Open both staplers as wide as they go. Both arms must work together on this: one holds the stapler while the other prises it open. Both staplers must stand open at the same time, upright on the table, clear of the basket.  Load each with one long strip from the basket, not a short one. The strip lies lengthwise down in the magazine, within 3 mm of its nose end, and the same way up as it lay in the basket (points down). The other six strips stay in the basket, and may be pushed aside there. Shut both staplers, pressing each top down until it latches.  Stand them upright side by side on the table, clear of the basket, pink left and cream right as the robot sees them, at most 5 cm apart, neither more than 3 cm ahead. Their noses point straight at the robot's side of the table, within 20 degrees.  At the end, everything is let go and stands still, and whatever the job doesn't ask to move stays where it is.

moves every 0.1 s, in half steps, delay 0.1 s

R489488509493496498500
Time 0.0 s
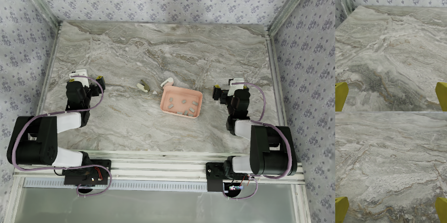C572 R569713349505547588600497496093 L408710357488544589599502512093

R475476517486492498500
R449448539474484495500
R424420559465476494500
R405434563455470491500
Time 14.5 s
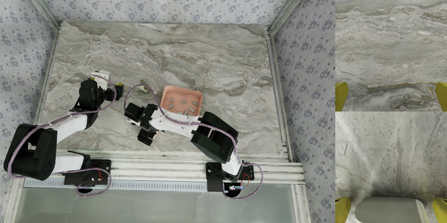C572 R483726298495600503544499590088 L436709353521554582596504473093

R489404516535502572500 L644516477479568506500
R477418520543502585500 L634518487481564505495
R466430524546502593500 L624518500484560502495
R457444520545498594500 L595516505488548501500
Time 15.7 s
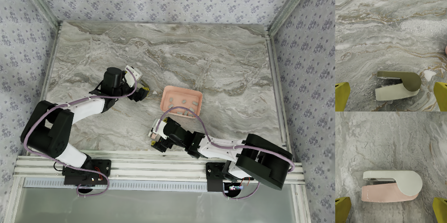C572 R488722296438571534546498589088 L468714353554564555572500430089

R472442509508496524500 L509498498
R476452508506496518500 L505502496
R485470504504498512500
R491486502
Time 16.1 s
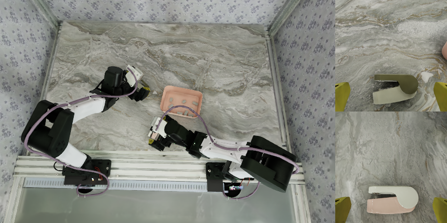C572 R485716297432564535545499589088 L469714353555564554570500429089

R494492502
R496496501
R498496501
R498496501
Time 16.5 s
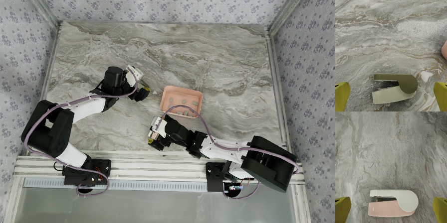C572 R485715297431563535545499590088 L469714353555564554570500429089

hold
R491512505500500500505 L509516505500502500500
R486522508500502500505 L516530508
R486526508 L516528508
R489532509 L515518513505502496500
R489528509 L513504520511500494500
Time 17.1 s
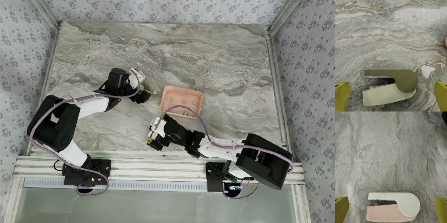C572 R484717298430562535545499589092 L470720352554568550569498428089

R490528507 L513502523512500493500
R494524505 L513496520511500494500
R496522505499502498496 L512494519511500494500
R496524505 L512494519511500494500
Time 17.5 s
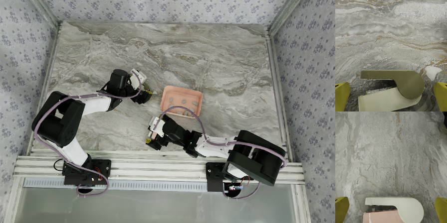C572 R482719298430562536545500589092 L471724353554568550569498428089

R497530502 L512498519511500494500
R497532502 L512500519509500495500
R497530502 L512498519511500494500
R498524501 L509494515509500495500
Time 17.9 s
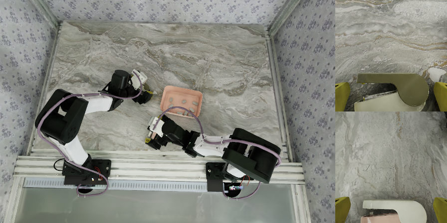C572 R481721299430562535545500589089 L472726354555566550569498427089

R501520502 L506494511506498495500
R501518502 L506494508505498496500
R503518500 L503494508505498496500
R504520499498502494500 L503494508505498496500
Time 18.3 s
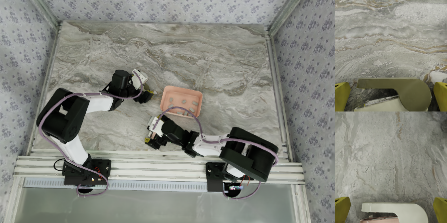C572 R481721299429561536545500589089 L472726354556566551568499427089

R504520499498502494500 L503494508505498496500
R504518499 L503494508
R503510500 L502494506
R501504502 L501494504
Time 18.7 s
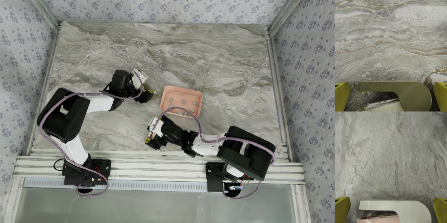C572 R481724299430563535545500589089 L473725355556564552568500427089

hold
hold
hold
hold
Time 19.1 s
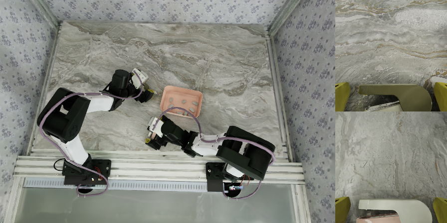C572 R481724299431563535545500589089 L473725356556564553569499427089

R500500503500500500460 L499502498500500500460
R500500503500500500460 L499502498500500500460
R498500501500500500477 L499502498500500500476
R499498498500498500483 L499502498500500500482
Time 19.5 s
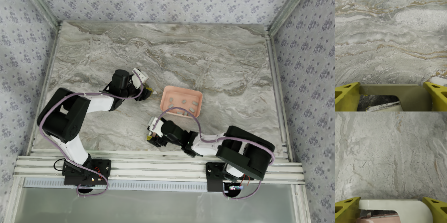C572 R481724299431563535546500589064 L473725356556563553569499427064

R500498500500500500483 L499502498498500501482
R500498500500500500483 L499502498500500500482
hold
hold
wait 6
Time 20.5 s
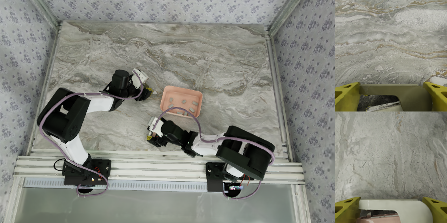C572 R481724299431563535546500589064 L473725356557563553569499427064

hold
R500488500 L499484498
R500476500 L499468498
R500464503501496492490 L491448495480484493490
R498454504503494485490 L484428492463468485490
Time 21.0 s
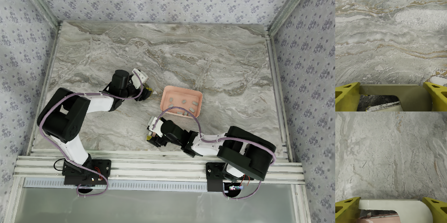C572 R481722299431564535546500589064 L473725355556564552569498428064

R498454507505488471490 L478426491447452478490
R505462504506484455490 L472434494439440474490
R517486502504480439490 L466460486429434474490
R528506496503476429490 L460480478422430474490
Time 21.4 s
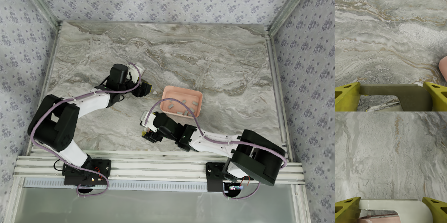C572 R476711303437569535541492591064 L472716354554570547581472449064

R535526490501472423490 L454482477423426476490
R541546484500468419490 L454476477426422476490
R545554480498466416490 L456472476429420477490
R548546481498464416490 L456470476432420477490
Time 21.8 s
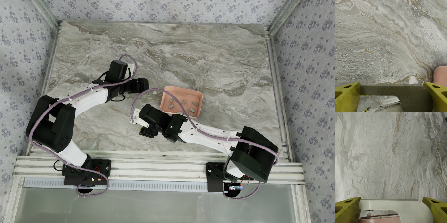C572 R475709305456584531525479594064 L468717350548580537587451494064

R547538482498462418490 L456470476431418480490
R550536479497460421490 L456472473431418480490
R554536476495458421490 L461472469433418481490
R557536476492456421490 L462480464431418483490
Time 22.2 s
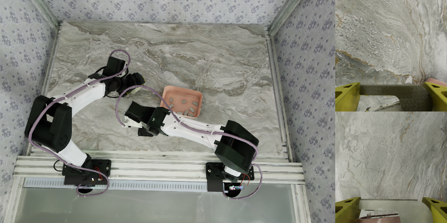C572 R475710305479594526502473596064 L463716348543586529575449542064

R556534477490456422490 L464484460431418483490
R559532478490456422490 L463488458429416484490
R562532472487454421490 L463496455428416485490
R564532471486454420490 L465500454426414486490
